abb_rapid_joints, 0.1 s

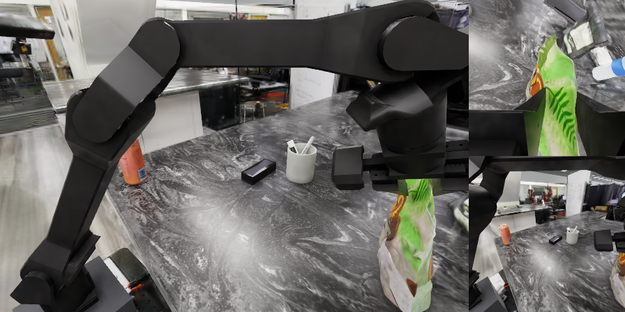R joints -51 124 122 -55 -20 -60, 382 -387 187, 59 -19 -79, 15 -93 34, 22. Camera 10 -374 388, 66 60 -45, 66 -75 -4
MoveAbsJ [-51.4,123.9,122.2,-54.9,-19.7,-60.4], vmax, fine, tool0;
g_MoveTo 22.4;

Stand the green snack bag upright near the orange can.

MoveAbsJ [-51.5,121.1,120.3,-55.3,-19.9,-60.5], vmax, fine, tool0;
g_MoveTo 0.0;
